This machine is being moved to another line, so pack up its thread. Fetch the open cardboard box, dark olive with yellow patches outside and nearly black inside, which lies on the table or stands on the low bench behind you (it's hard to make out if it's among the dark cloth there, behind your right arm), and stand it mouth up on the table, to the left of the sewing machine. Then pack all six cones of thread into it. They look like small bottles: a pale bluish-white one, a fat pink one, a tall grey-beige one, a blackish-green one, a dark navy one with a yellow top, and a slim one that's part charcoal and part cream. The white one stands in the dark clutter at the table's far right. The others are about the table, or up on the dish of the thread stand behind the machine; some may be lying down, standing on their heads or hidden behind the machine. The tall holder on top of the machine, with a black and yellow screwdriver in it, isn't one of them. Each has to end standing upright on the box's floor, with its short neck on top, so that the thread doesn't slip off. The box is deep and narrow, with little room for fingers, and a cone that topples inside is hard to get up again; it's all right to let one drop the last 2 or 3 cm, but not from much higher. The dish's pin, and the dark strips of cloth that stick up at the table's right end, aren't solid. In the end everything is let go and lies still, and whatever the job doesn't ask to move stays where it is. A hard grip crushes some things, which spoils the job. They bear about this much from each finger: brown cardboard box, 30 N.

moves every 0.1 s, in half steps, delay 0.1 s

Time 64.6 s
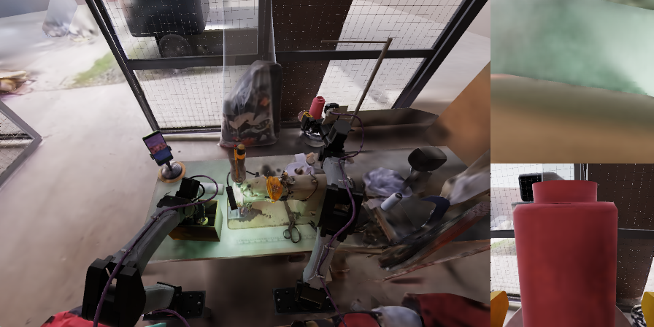C550 R575624430479484597598500521086 L447688342497592539599499510028

R498500500500498500460 L500498500500500500508
R498500500500498500460 L502500500500500500507
R498502500500500500460
R500502500500500500460
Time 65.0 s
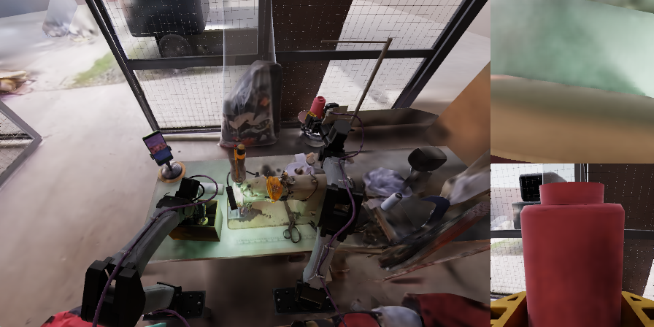C550 R575624430479484596598500521052 L447687342497592540599499510036

R500502500500500500460
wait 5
L500474498
L500444498
R500480500 L499410496
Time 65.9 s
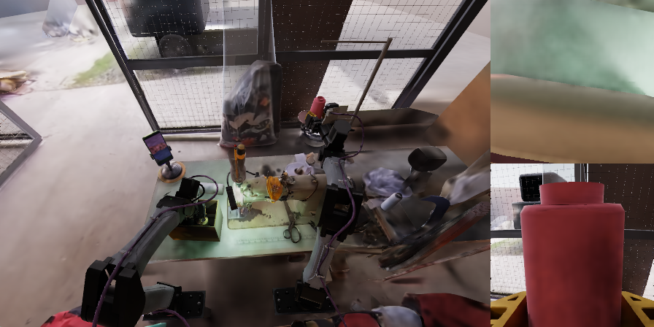C550 R575624430479484596598500521052 L448686342497592539599499510036

R500458500 L499386496
R500436500 L502382486500502498540
R499416496 L503384475497502494540
R494422489 L518396467498502482528
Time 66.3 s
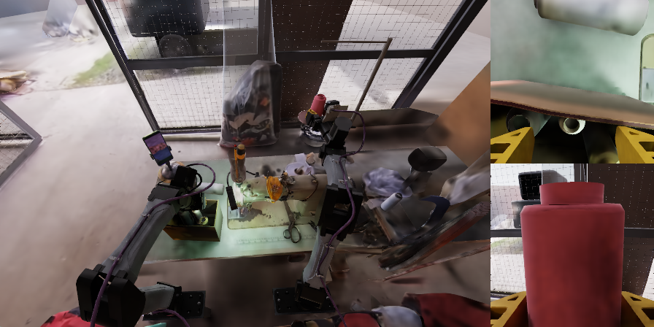C550 R575620431479486597598500521052 L448670344497591542599499510064

R492442483503500495490 L535408463498504470507
R492468483 L541432462495504466500
R479476465503500490490 L551430463498506458500
R466474442510500483490 L560424466501506449500
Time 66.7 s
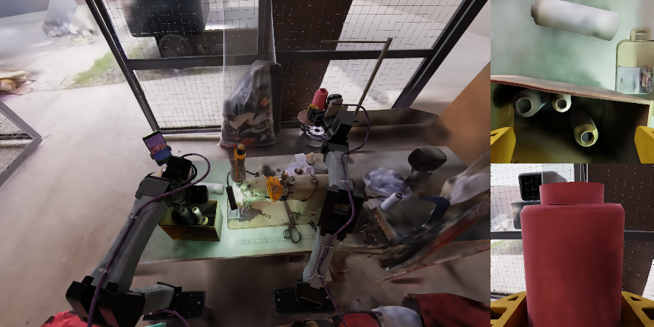C550 R575616431479486597598500521052 L451657341505590542599490510080

R463466438512500482490 L553434471504506455500
R449434422523498477490 L557428472505506451500
R440422413526498472490 L565424471505506449500
R447422422527498476490 L556434478504506455500
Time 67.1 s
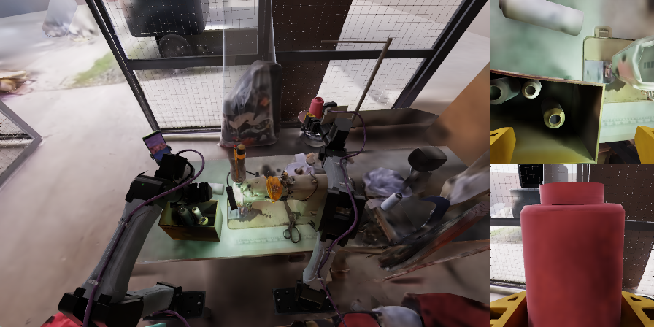C550 R572623426478492597598496521052 L458649338523587543595471509080

R447426418529498474490 L558426478506506453500
R446430414530498472490 L565420475507506447500
R458434425527500476490 L554430479506506455500
R451430420527500474490 L562420478509508450500
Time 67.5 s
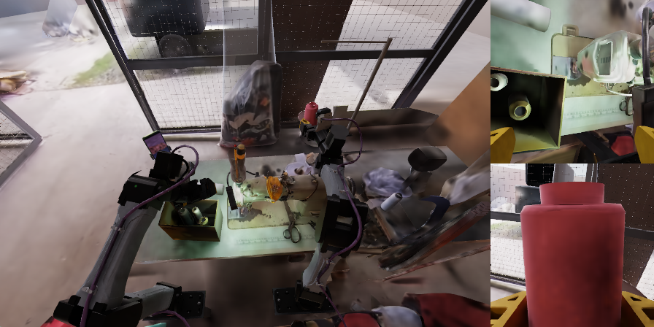C550 R565623417476491597596486523052 L465642336538581543588454509080

R448434414529500474490 L570412480511510446500
R440442399530500470490 L580402481512512440500
R439434393534502469490 L585392486514512438500
R441426393538502467490 L581396489516512441500
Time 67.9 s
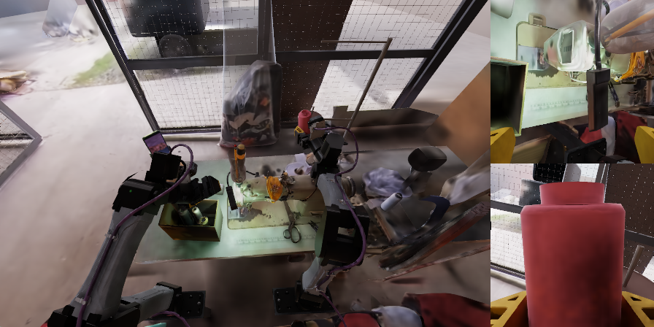C550 R558626407472492596594476525052 L472635332554573542577437510080

R445428394538504467490 L576402492515512446500
R450434396536504469490 L564412495516512451500
R452442398536506469490 L556424496512510458500
R452448400534506469490 L548438498511510464500
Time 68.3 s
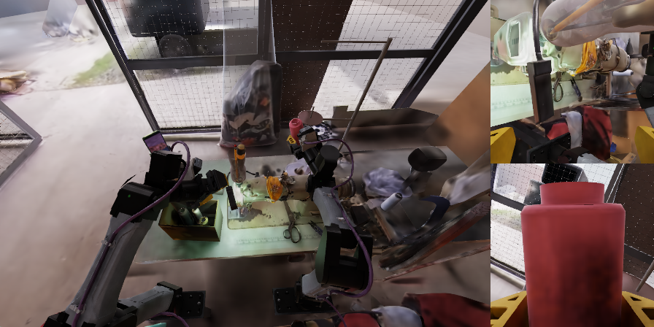C550 R548625394468488594588461526052 L481626332569559543562422507080

R452452402534506469490 L544448496510510468500
R454454401534506471490 L536454497510510472500
R456458401534506471490 L532454498511510476500
R457460403534506471490 L530456496513510478500
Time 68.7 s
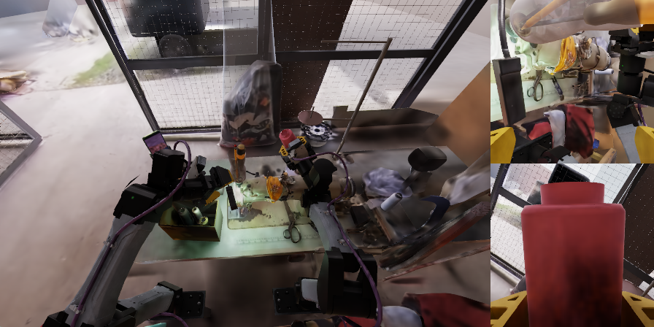C550 R539625382464486592581447524052 L486623332575552542554416507080

R459462403534506471490 L530456496513510480500
R459466405535506473490 L530460496511510480500
R459470405533508473490 L530458496511512480500
R459474407533508473490 L524462495512510482500
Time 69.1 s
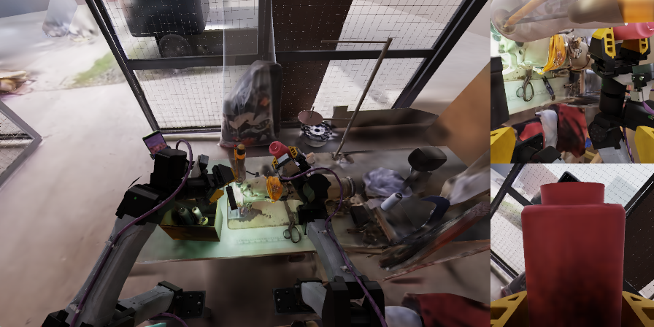C550 R530626369459483590572434521052 L489621332577548542550414507080

R459476409533508473490 L520468495512510484500
R462482416531508474490 L515472494513510488500
R463490422529508474490 L513470492513510488500
R469494436525508476490 L511468492513510490500
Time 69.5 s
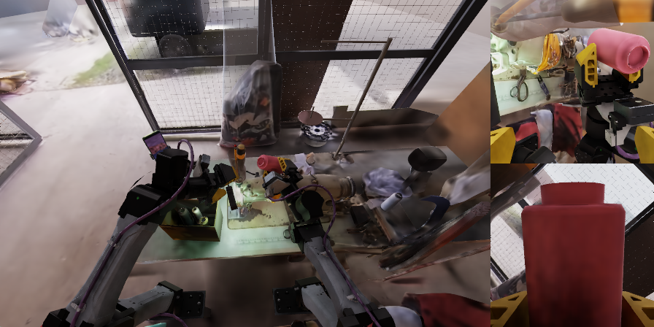C550 R521625356454479586562423514052 L490620332579546541547412507080

R474496445521510477490 L511468492513510490500
R480494458518510481490 L509472493511508492500
R485496466514510484490 L505478495509506495500
R490498473513512488490 L504486497506504497500
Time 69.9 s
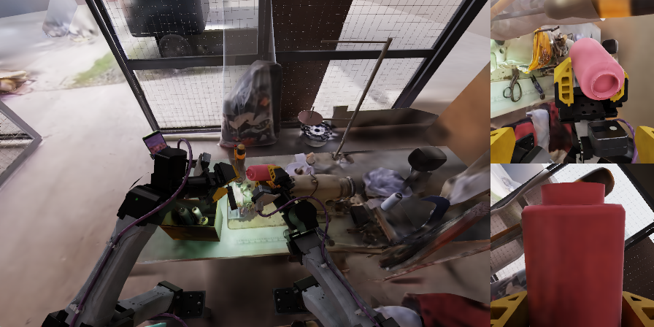C550 R513626349449477583552415508052 L491618332581542541544410503080

R495500476511512490490 L502494500
R497496478509510493490
R502492482509510495490
R504488481510508497490
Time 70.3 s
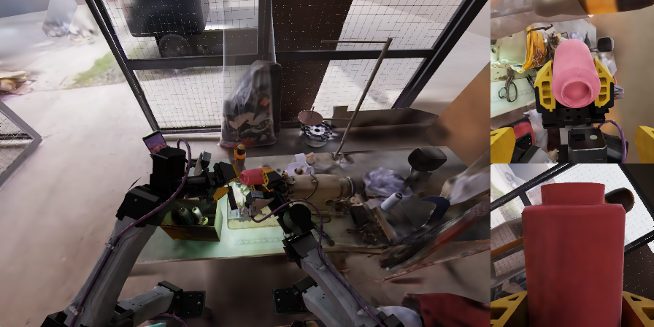C550 R509628347448479583546411506052 L492616331582540540543410501080

R502488482510508497490
R500490482510508497490
R497490480510506497490
R504490483508506499490
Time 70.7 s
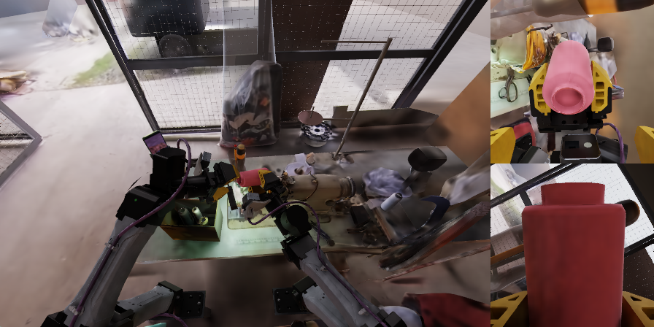C550 R506628346448479583542409504052 L492616331582540540543410501080

R511490488506508501490
R515490490505508503490
R515490488505506503490
R513490488505506503490
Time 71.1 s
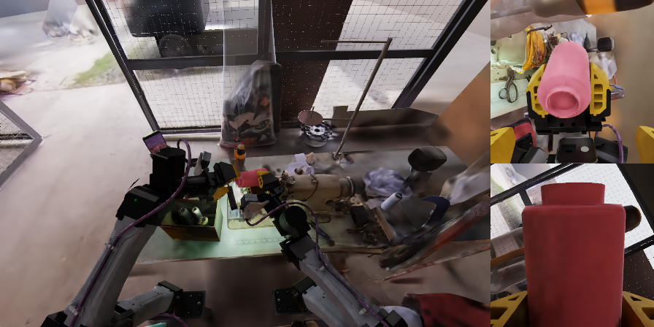C550 R506628346448479583541409502052 L492616331583540540543410500080

R513490488505504503490
R511490488505504503490 L498504502
R509490491505502503490 L498504502
R503494495 L498504502
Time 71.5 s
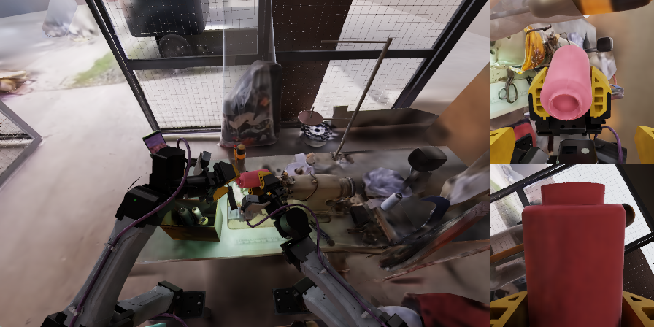C550 R507627345450478583542409501052 L492616331583540540543410500080

L498504502
L498504502
L498504502
L498504502
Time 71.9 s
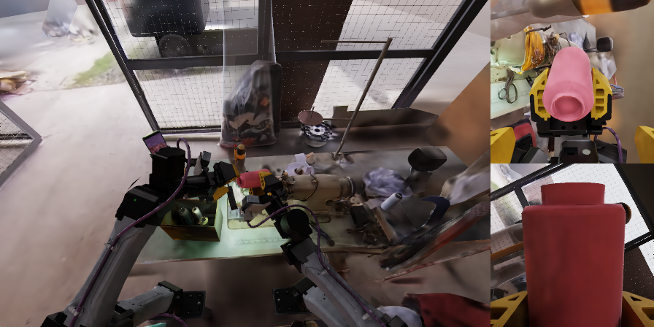C550 R507627344450477584542409500052 L492616331583540540543410500080

L498504500
L500504500
L500504500
L500504502
L498504502
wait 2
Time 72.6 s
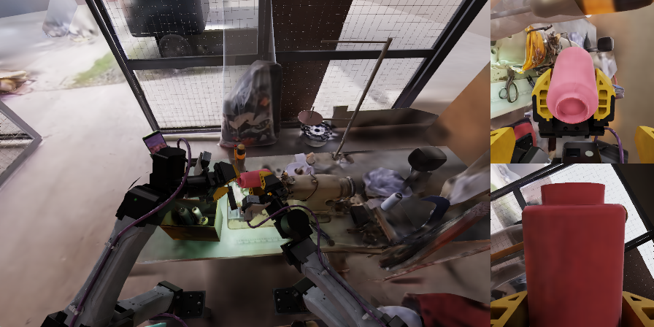C550 R508626344450476583542409499052 L492616331582540540544410500080

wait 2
L513508508502498498500
L526512513
L533516520
L533518522501498496500
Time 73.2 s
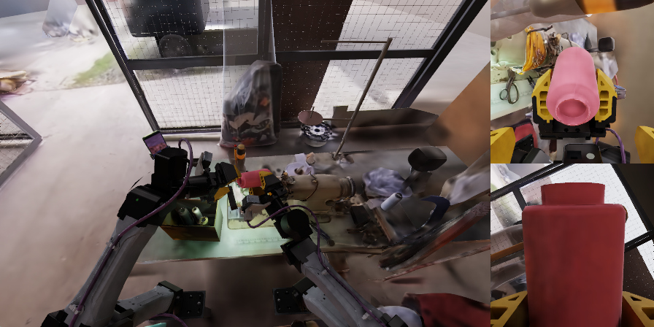C550 R507626344450476583542409499052 L493617331582540540544410499080

L528518526501496496500
L523514523501494496500
L523510521503496495500
L523508519503496494500
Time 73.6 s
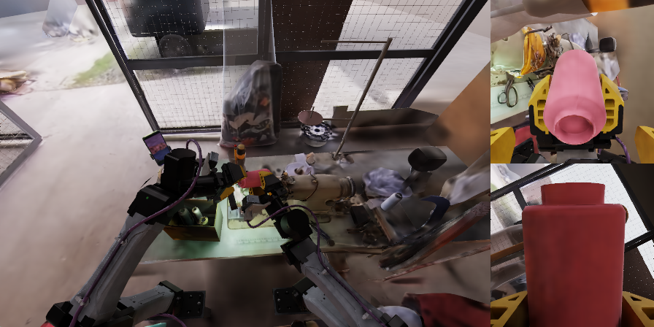C550 R507627344450476583542409499052 L497619333582540541545410499080

L523510519501496494500
L523510517
L518508516
L514508512
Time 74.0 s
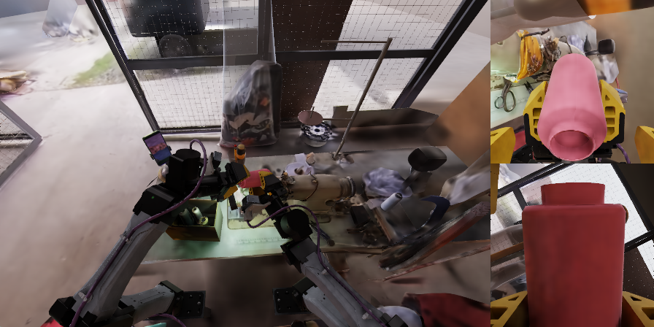C550 R507627344450476583542409499052 L499620335582539541544410498081

L509506509
L509508507
L509508507
L509508507
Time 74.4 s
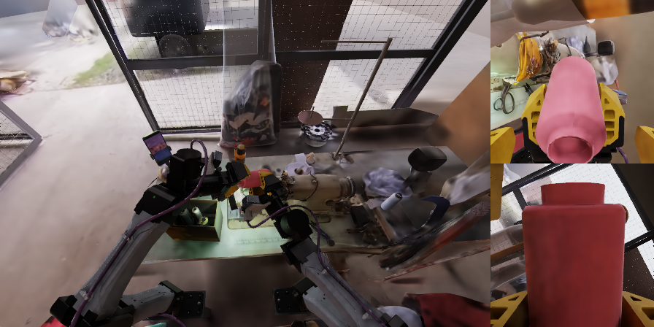C550 R507627344450476583542409499052 L499620336582539542544410498081

L507504505
L505500503
hold
hold
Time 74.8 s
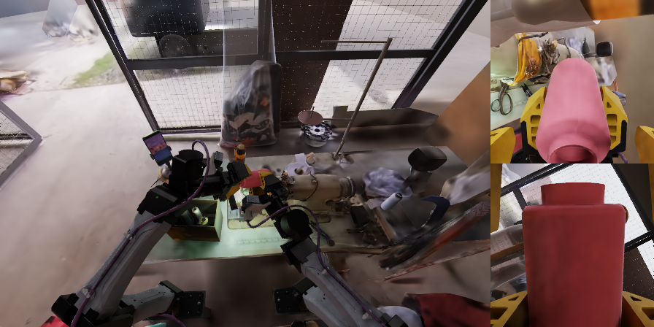C550 R507627344450476583542409499052 L500621336582538542542409499081

hold
hold
L500502500500500502460
L500502500498500502460
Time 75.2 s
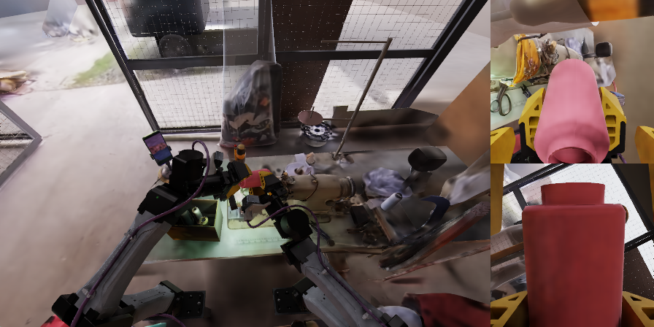C550 R507627344450476583542409499052 L500621336582537543542409499072

L500502500498500502460
L500498498500502500460
L500500498500502500460
L500498498500502500460
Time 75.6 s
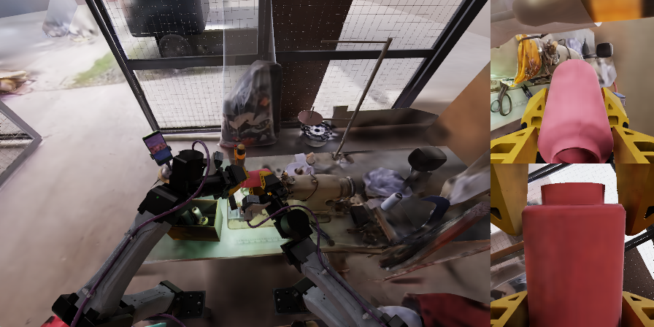C550 R508626344451476584543410499052 L500621336582538543542409499047

hold
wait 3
R500502500500500500528
R500502500500500500528
R500502500500500500524
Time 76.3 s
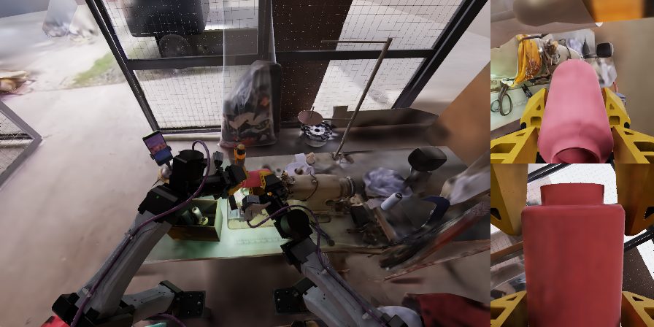C550 R508626344451476584543410499066 L500622337582539542543410500047

L499488496
L499480496508502497490
L499478496508500497490
L499480496508500497490
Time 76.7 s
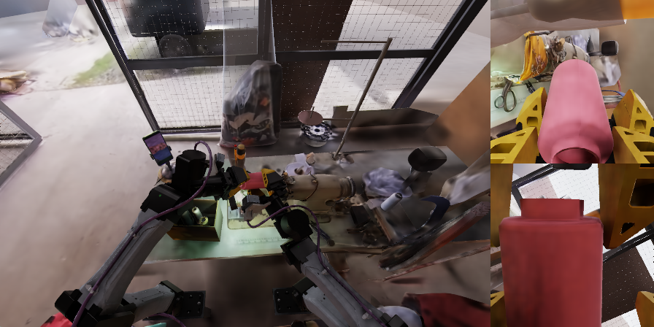C550 R508626344451475584543410499079 L500624337582541541544410502047

L498480498508500497490
R507508489 L498480498508500497490
R513510478 L498480498506500497490
R525514458 L500482498506500497490
R535514445 L500486498
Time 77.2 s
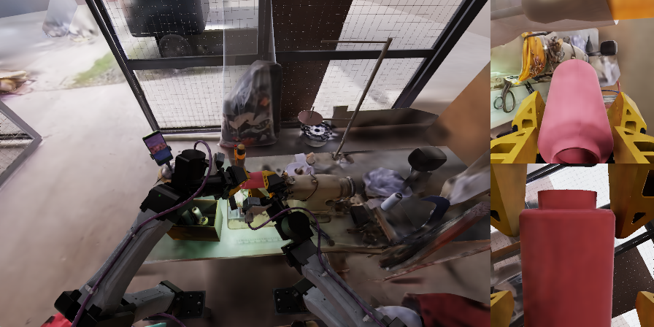C550 R509627342451475583543410498079 L500622337582540541544410501047

R539524442 L498492498
R537534447491500495500 L500496500
R549544471480506501490
R566550495471514506490
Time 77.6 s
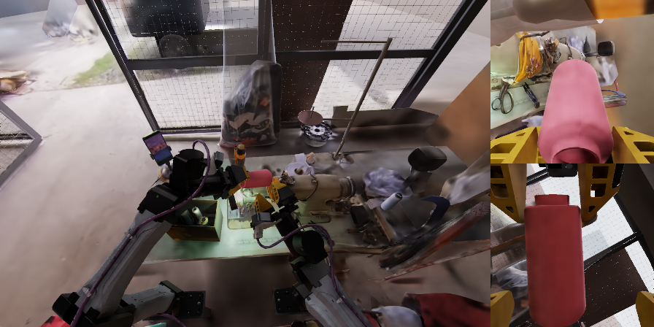C550 R515625331451469581546411493077 L500621336582539542543410499047

R581552517461522513494 L484496488501500506490
R582560525456522518500 L468492472502502514490
R580554525455520524500 L445486455503502522490
R582544521459520528500 L430488443502502530490
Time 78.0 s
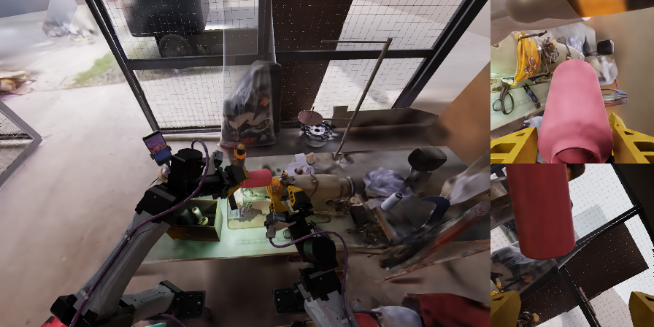C550 R529630332465475590550414496069 L499618335582539542544411496047

R581532517462520531500 L416500443499498536490
R580518511466520533500 L412514445496498543490
R580508507468520535500 L407534454490494548490
R580508509468520535500 L402546459489492552490
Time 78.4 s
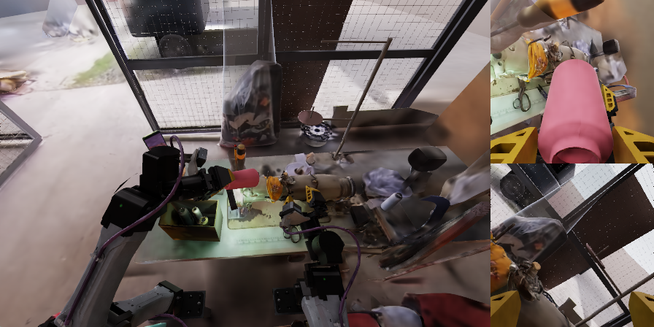C550 R544636336483488598560420501069 L488610327577543547554417487047

R578516512466520535500 L398562465485492556490
R577522514465518537500 L397572470484492561490
R576522512467518537500 L402590475480492563490
R578520510469520537500 L409604482476494564490
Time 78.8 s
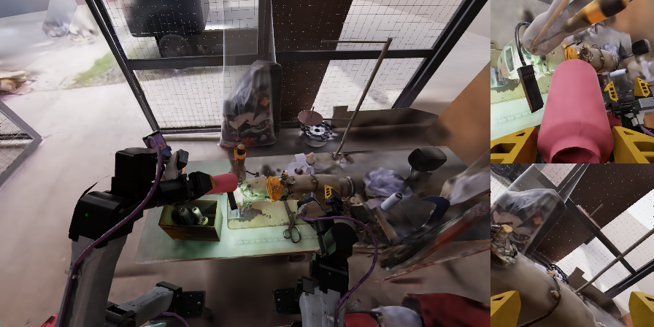C550 R559638338499501600571430501069 L474610323564556553571431486047

R578518508471520536500 L412616488474494564490
R577516506473520536500 L412618490474494562490
R577514504473520536500 L414620491472494562490
R577514504475520536500 L414618488470494561490
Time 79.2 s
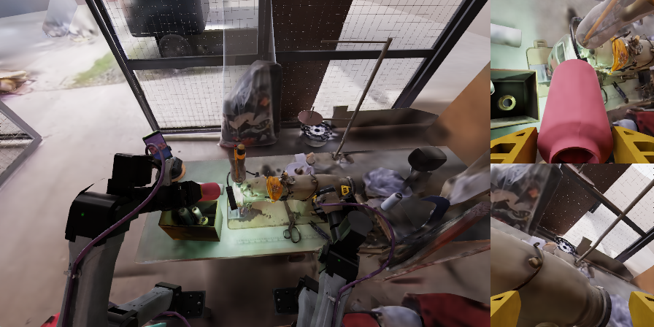C550 R574642341512516598581441500069 L463620323546571553587452489047

R577514502474520534500 L421602482473496554490
R577514502476520533500 L427592480474496550490
R579514499476520533500 L437580478475496542490
R578514497477522535500 L442572478475494538490
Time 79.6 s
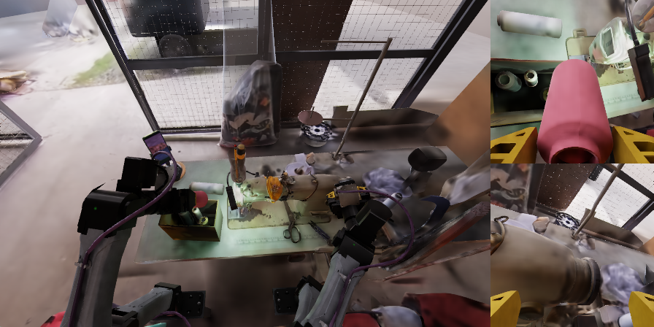C550 R588645342521531593588453496069 L454631324528582550596472492047

R578516497477522535500 L449566479476494532490
R578514497478522533500 L453562480478494529490
R580516495476524533500 L459556479477494525490
R582520495477524535500 L463550481479494523490
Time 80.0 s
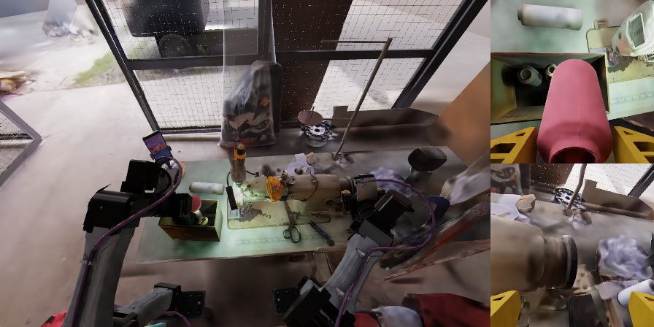C550 R602648344526545585593465490069 L449636323519586548598483492047

R582524493476526533500 L463548483481494521490
R584528491474528534500 L465550481479494521490
R584532491472530534500 L465548483481492521490
R585534490472532532500 L466546484483492521490
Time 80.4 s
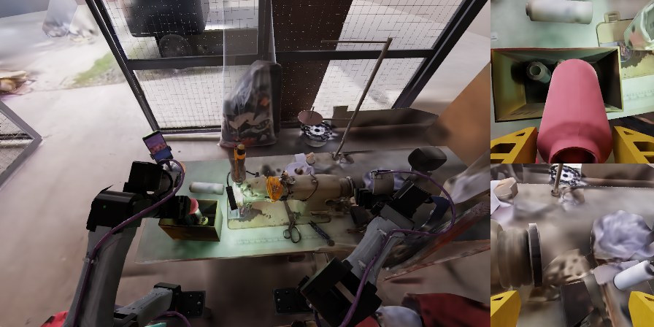C550 R616652346526557577596477484069 L447639323514588546599488492047

R584538491472532532500 L470542484482492517490
R581544489472532532500 L474536483484494514490
R581548489472534532500 L478532485483494510490
R579550489472534530500 L480532485483494510490
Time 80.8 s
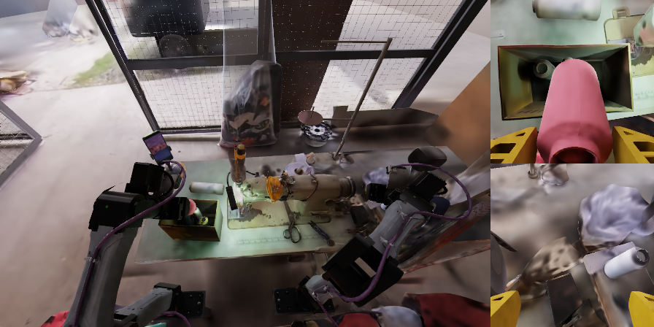C550 R629656349527569567596486475069 L446640323511588546599492492047

R575552488472534530500 L480532485483494510490
R573552488474534530500 L480532485483494510490
R562550483475532528500 L484528484485494508490
R554548481477530525500 L488522485487496506490
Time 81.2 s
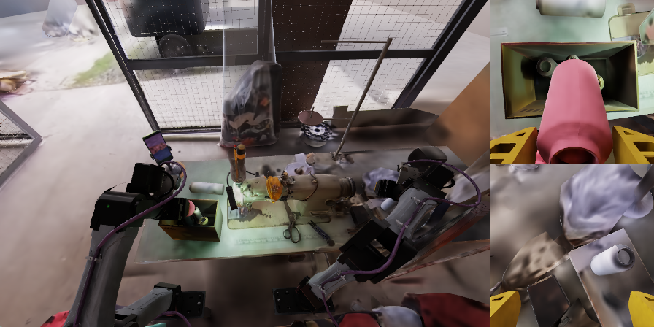C550 R642663353527577557593493465069 L444642323508589544600494494047

R541542476479526523500 L492516487488496504490
R535536475481524521500 L496512488490498501490
R527532474482520519500 L499508492494498501490
R523530475484518516500 L500506498
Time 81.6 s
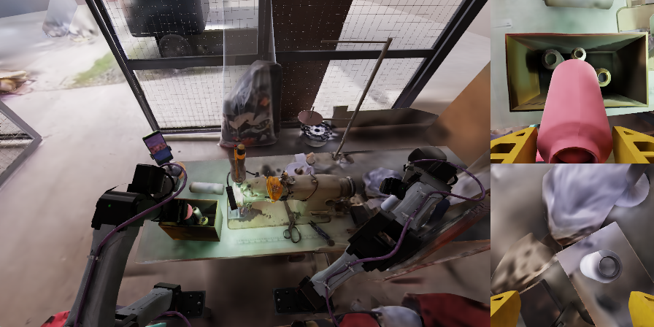C550 R649667354526582550590497457069 L443643321506591541600496495047

R519530473484518516500 L500504500
R519528473486516514500
R517528474486516514500
R516526472486516514500
